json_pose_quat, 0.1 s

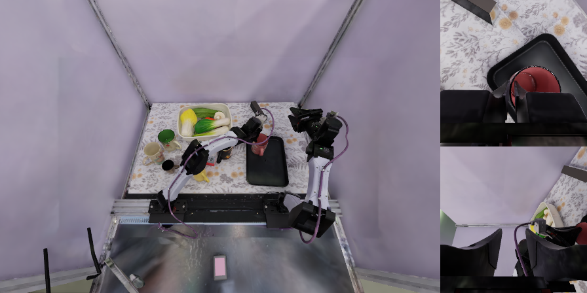R 345 -310 375, 97 20 -11, -8 -16 -98, 46. L 398 -193 116, 58 -55 -60, -63 -77 9, 9. Camera -181 11 972, 51 1 -86, 1 -100 -1
{"right": {"position": [0.345, -0.310, 0.375], "rotation": [0.486, -0.609, 0.429, -0.457], "gripper": 0.046}, "left": {"position": [0.398, -0.193, 0.116], "rotation": [0.188, 0.848, -0.283, 0.408], "gripper": 0.009}}

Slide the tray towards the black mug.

{"right": {"position": [0.345, -0.311, 0.373], "rotation": [0.483, -0.609, 0.431, -0.458]}, "left": {"position": [0.391, -0.184, 0.103], "rotation": [0.170, 0.859, -0.291, 0.385], "gripper": 0.036}}
